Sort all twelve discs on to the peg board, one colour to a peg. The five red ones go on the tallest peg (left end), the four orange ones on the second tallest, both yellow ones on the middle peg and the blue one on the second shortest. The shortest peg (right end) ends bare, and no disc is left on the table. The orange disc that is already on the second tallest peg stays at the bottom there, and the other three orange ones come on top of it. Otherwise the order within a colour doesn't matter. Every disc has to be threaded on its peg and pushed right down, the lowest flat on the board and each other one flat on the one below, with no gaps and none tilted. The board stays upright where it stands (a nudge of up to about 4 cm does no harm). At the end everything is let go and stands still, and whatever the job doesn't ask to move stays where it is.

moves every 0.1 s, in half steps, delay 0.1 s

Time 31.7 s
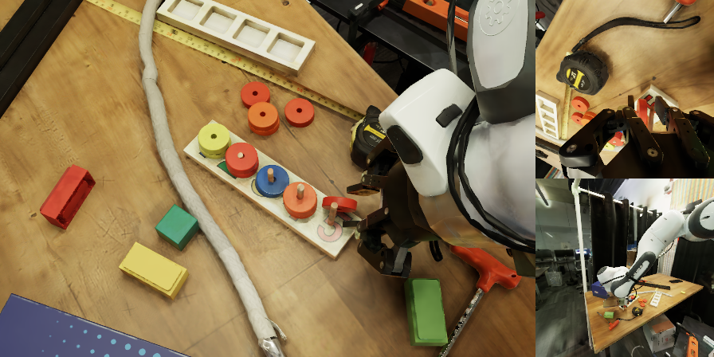C563 R523632307470590531486528405029e571505382

R502494502
R502494502
R502494502
R502496502
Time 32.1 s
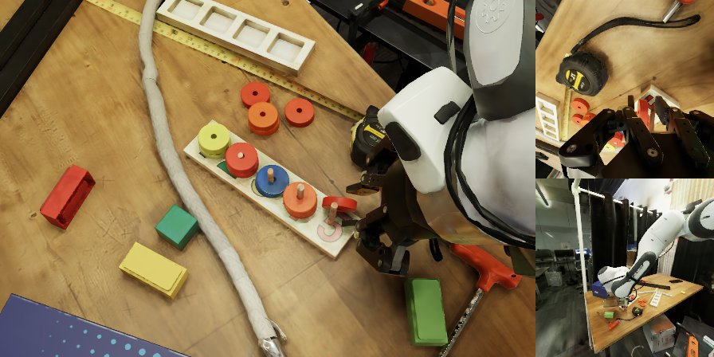C563 R523632307470590531486528405029e571504383

hold
hold
hold
hold
R502500498500500500473
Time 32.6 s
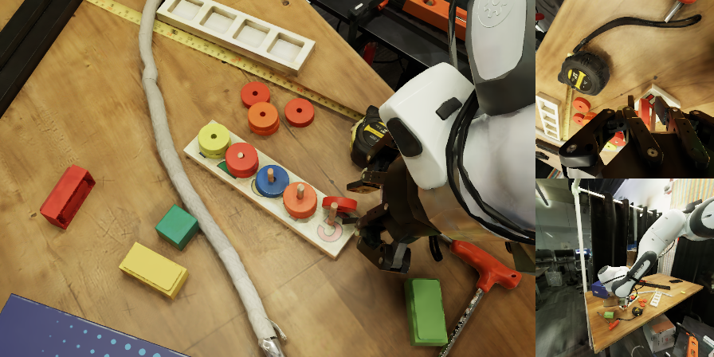C563 R523631308470590531486528405029e571504383

R502500498500500500473
R502500498500500500476
R502500498500500500486
R502500498500500500493
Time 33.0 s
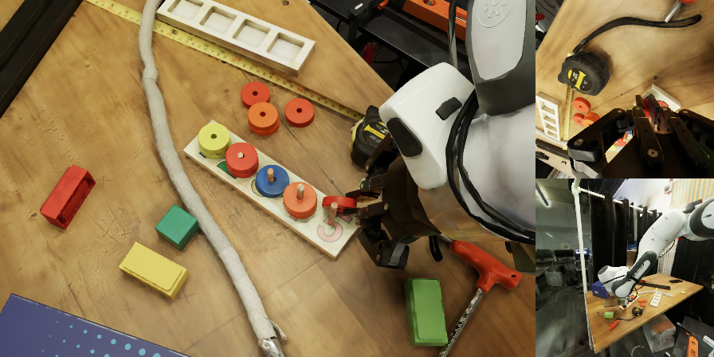C563 R523631308470590531486528405010e571504383

R500500498500500500493
R500500498500500500493
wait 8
R500496500
R502494500
R506486501
R510478501502502498490
R520470500505510492490
R528466502507520487490
R538466497512532479490
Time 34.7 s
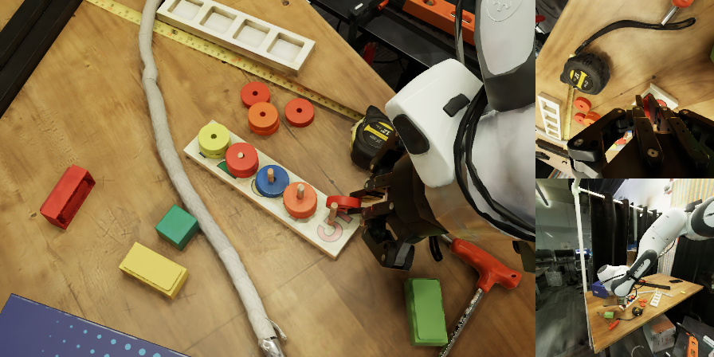C563 R525629307473591532483528405010e571504384

R545470494515540471490
R547480486517548465490
R546494480517552461490
R540512475520554460490
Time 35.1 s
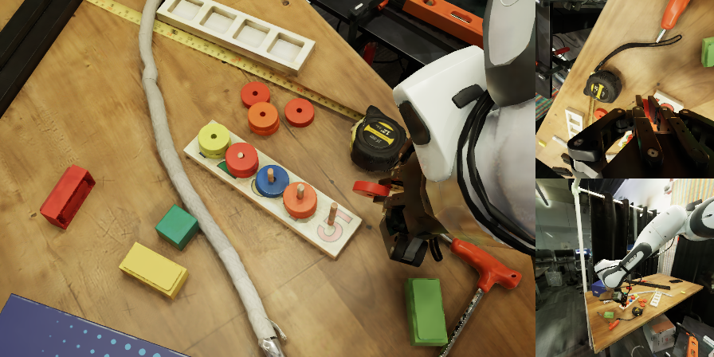C563 R532623307493591540468536413010e570506381

R534522473520556458490
R527532472518552459490
R522536474517548463490
R516538477515536471490
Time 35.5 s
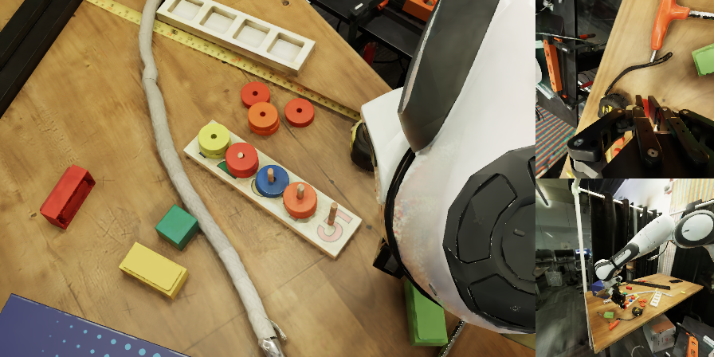C563 R536626306520587545454549426010e564513375

R514538481512528477490
R514536483508518483490
R513530487505510488490
R511522489503506490490
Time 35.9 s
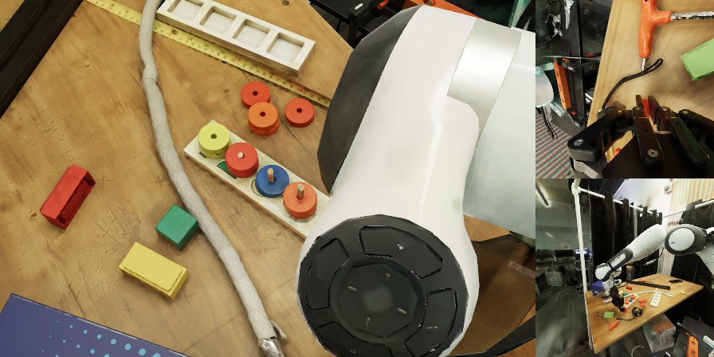C563 R537631304531583546450555433010e559519371

R511514491503504492490
R509508491503504492490
R507506493503504494490
R507504493501504494490
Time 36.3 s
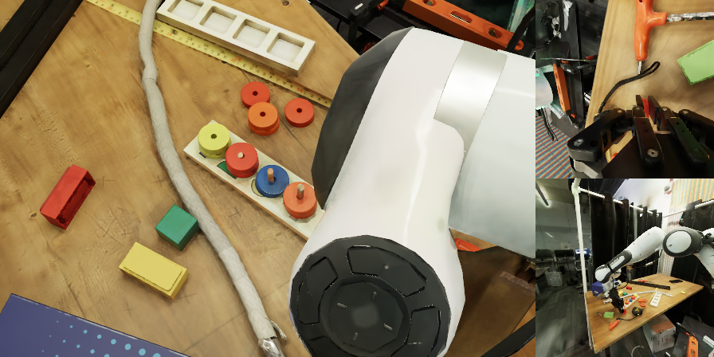C563 R537633304532583546450556434010e559521370

R508502495501504494490
R508502495501504494490
R508502495501504494490
R506502497503502494490
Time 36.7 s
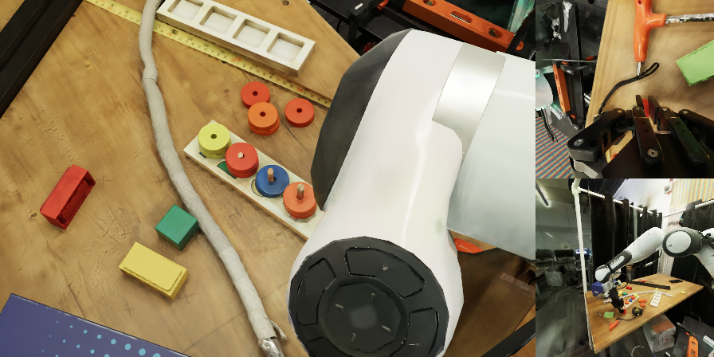C563 R537633303533583546450556434010e558521370

R504502498
hold
hold
hold
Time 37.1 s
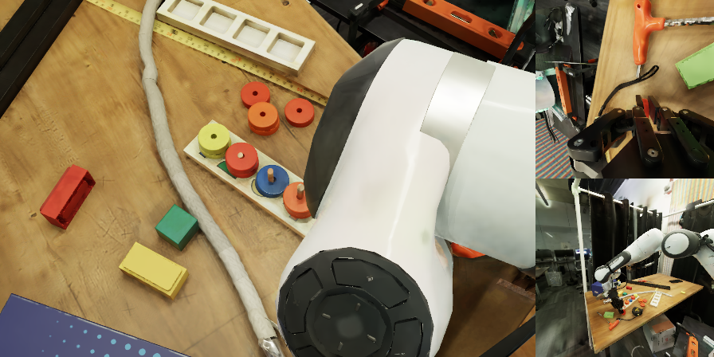C563 R538634303535582546451558435010e558522369

hold
hold
hold
hold
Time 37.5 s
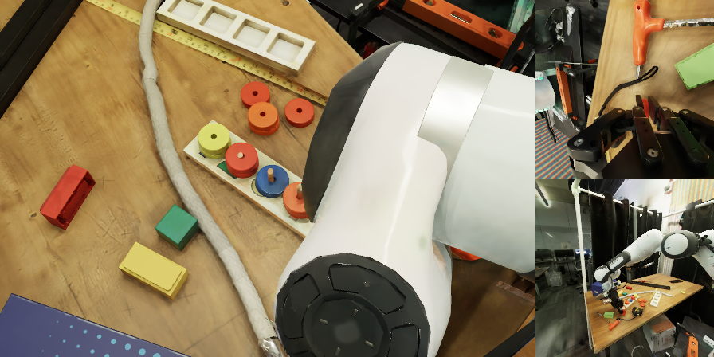C563 R538633303535581546451558435010e558523369

hold
R500500502500500500540
R500500502500500500540
R496494500500500500540
R494488495500500500540
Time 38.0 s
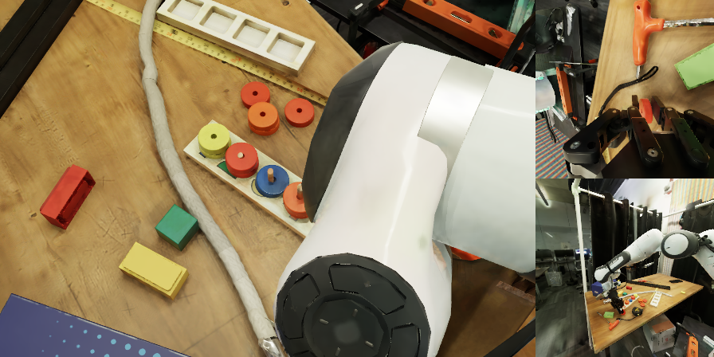C563 R538633303535581546451558435028e558523369

R489474491498500502537
R485462487496500504528
R481454488487500511519
R481446492479500516510
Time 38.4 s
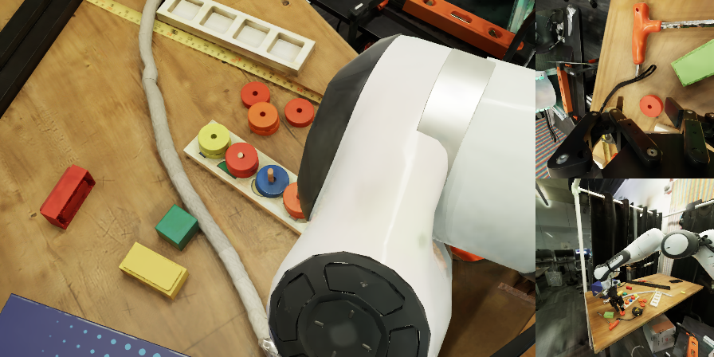C563 R537630301534582545450557434064e558521370

R482446502468500525500
R485450513459500533500
R492460527453498538500
R495466540450498542500
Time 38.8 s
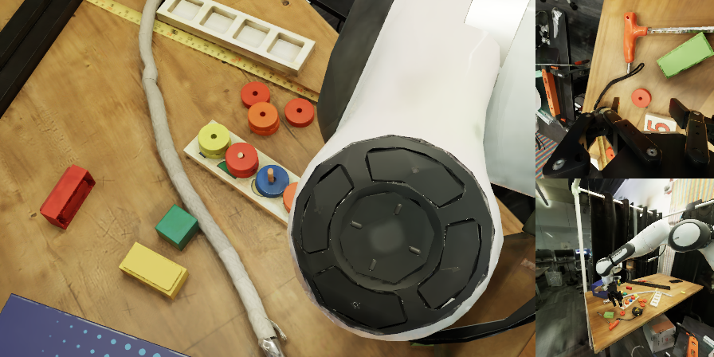C563 R533623297525592529444538426066e562512378

R498478546454498542500
R502486548456498540500
R504492543465498533500
R507496535472498528500
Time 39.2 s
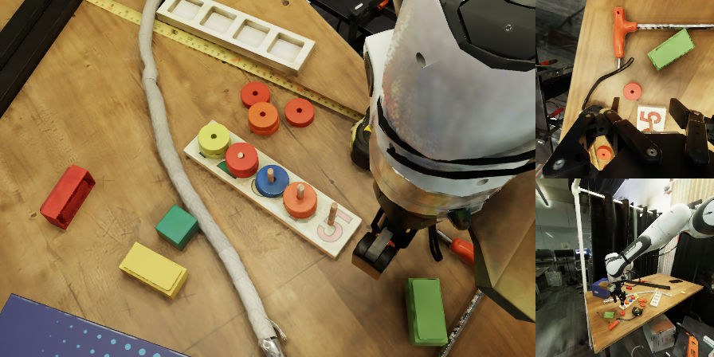C563 R532621299509599508440512421066e570501390

R506496527482498519500
R504496520489498513500
R503496514493498509500
R499496508495498510500
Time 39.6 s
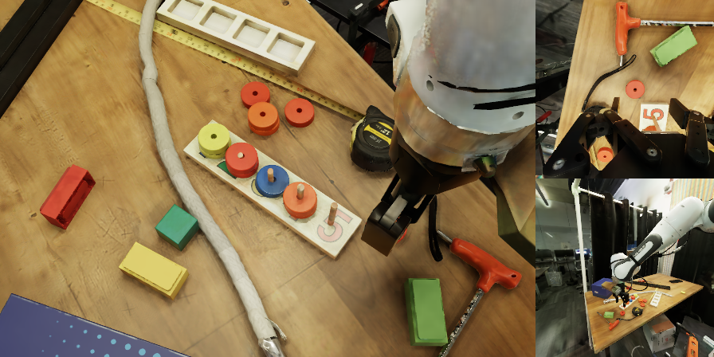C563 R533621302504600502439504421065e573497396

R499496506495498508500
R497496506495498508500
R499496506497498506500
R499496506
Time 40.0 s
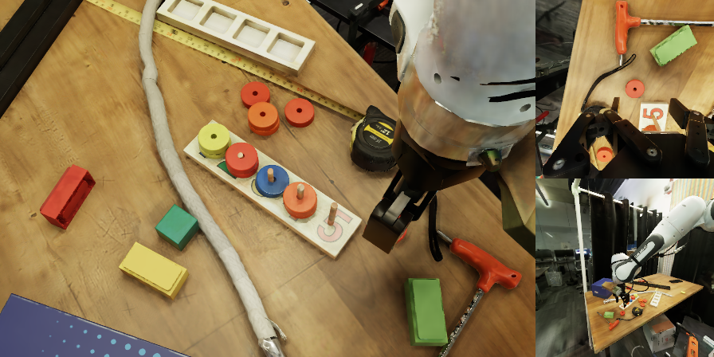C563 R533621302502600501440501420065e574497397

R500496504
hold
hold
R496502500
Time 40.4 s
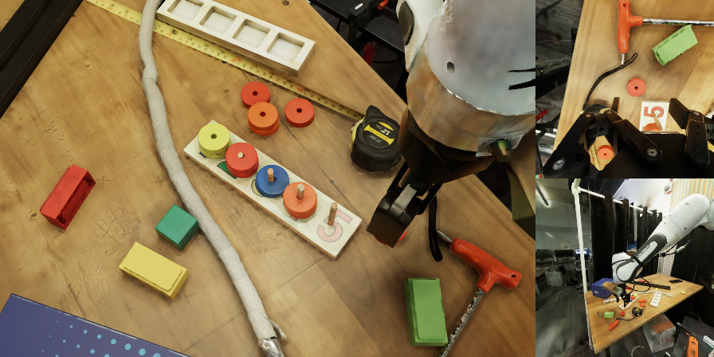C563 R533620303500600500440500420065e575496398

R498502498
hold
hold
hold
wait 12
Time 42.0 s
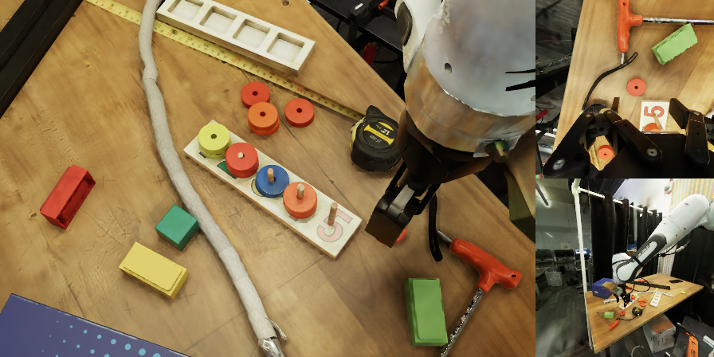C563 R533620302500600500440501420065e575496397

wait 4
R502514504e500502496
R505538506e499506486
R505548508e500508480
R505542506e501506484
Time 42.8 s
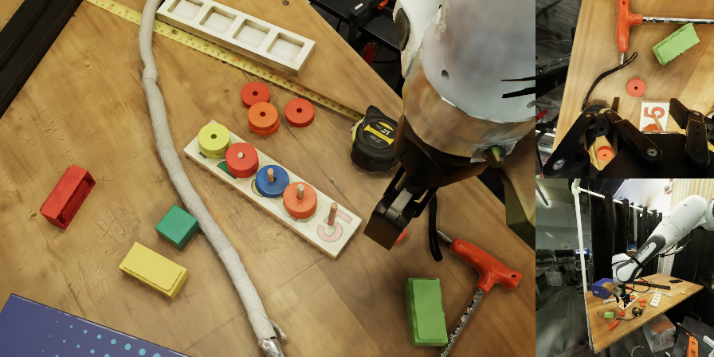C563 R533623303500600501440501420065e574497396

R506528505
R506512503
R504502502
R504498504
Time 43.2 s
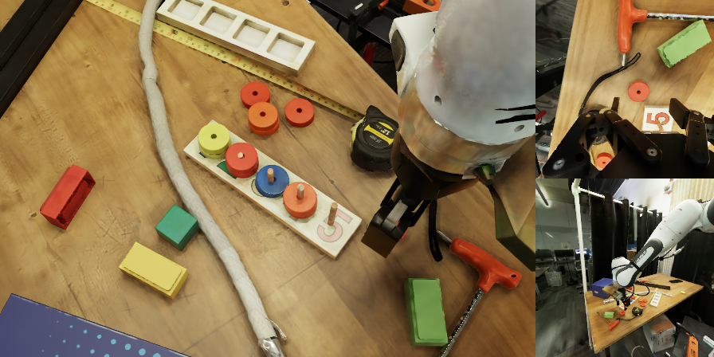C563 R533627303500600502440502420065e574498394

R506500505
R505498506
R506496505
R504494504
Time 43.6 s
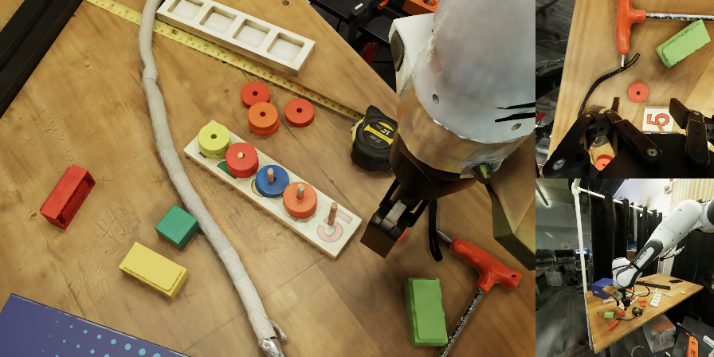C563 R534628303500600501439501420065e574498394

R502494504
R502496502
hold
hold
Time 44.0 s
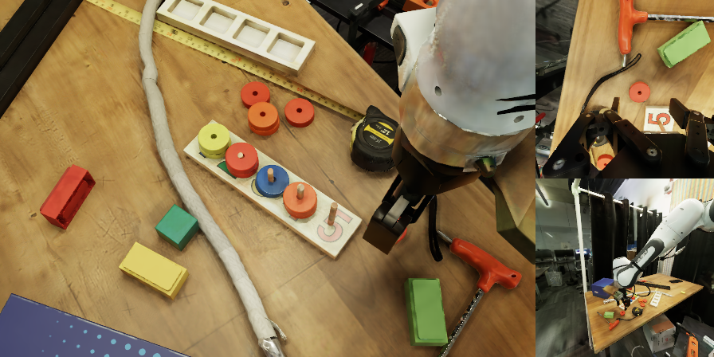C563 R534627303500600500440501420065e575497395

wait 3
R498508500
R498516502
R498536502
R496554500
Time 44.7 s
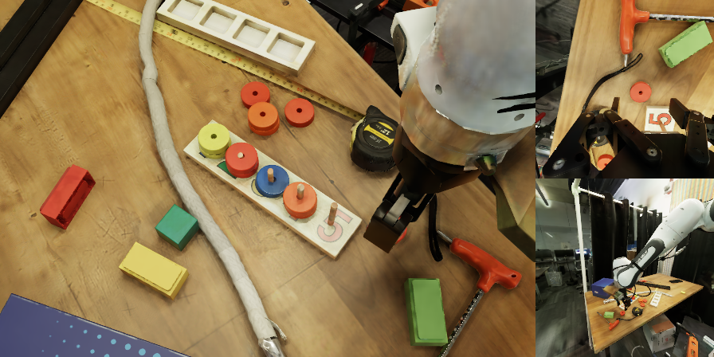C563 R534627304500600500440500420065e574497394

R496564498
R494568495
R495554494
R495538492
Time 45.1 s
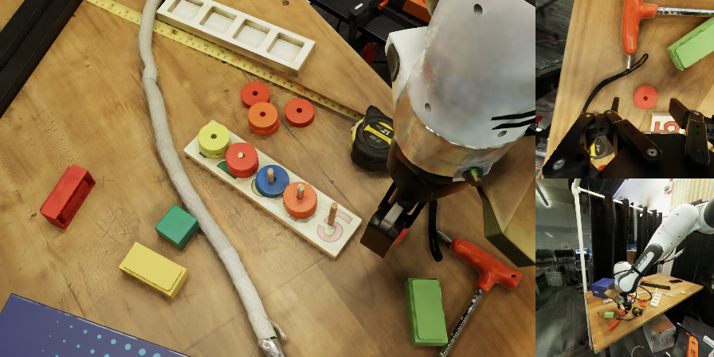C563 R534635305500600500440501420065e573499392

R495522492
R495512492
R495508492
R495506492
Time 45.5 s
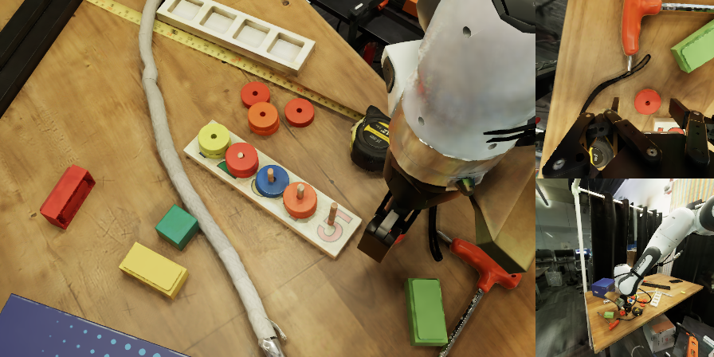C563 R534637304501600500440501420065e573500390

R495506492
R495506492
R495504494
R496504496
hold
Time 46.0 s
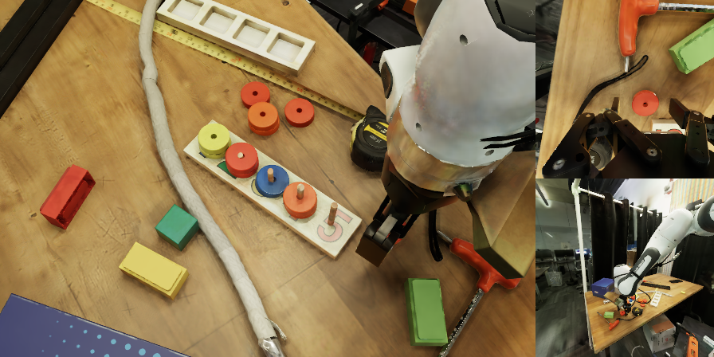C563 R534638303501600500440501420065e572501389

hold
hold
hold
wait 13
R502498502500500500460
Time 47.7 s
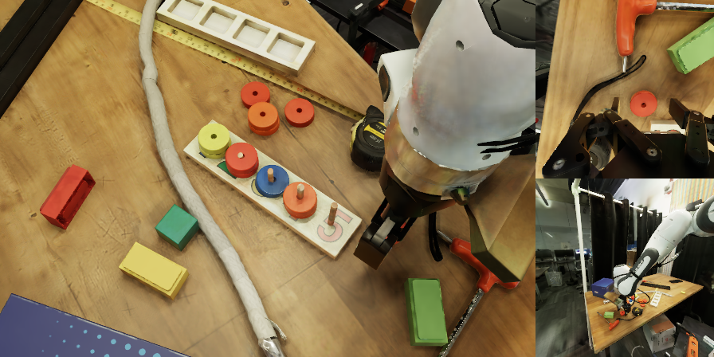C563 R533638303501600500440501420065e572501389

R502498502500500500460
R502498502500500500462
R502498502500500500472
R502498502500500500481
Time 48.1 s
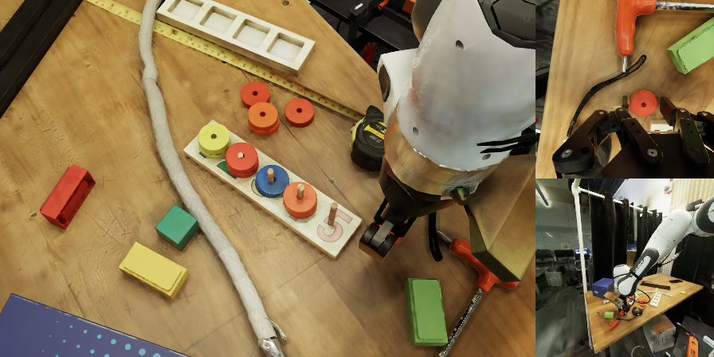C563 R533638303501600500440501420036e572501389

R502498502500500500489
R502498502500500500489
R502498502500500500489
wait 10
R500488500
R500478500
R500444500
